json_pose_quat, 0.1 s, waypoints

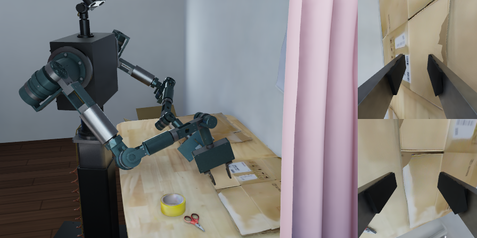R 570 -134 81, 32 10 -94, 90 28 34, 61. L 532 31 70, 70 -14 -70, -71 -21 -67, 32. Camera 534 -1433 807, -10 93 -34, 99 11 0
{"right": {"position": [0.570, -0.134, 0.081], "rotation": [0.103, 0.583, 0.794, 0.137], "gripper": 0.061}, "left": {"position": [0.532, 0.031, 0.070], "rotation": [0.190, -0.700, 0.599, -0.339], "gripper": 0.032}}

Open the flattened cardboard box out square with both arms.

{"right": {"position": [0.577, -0.149, 0.071], "rotation": [0.103, 0.587, 0.792, 0.135]}, "left": {"position": [0.532, 0.031, 0.060], "rotation": [0.191, -0.701, 0.596, -0.342]}}
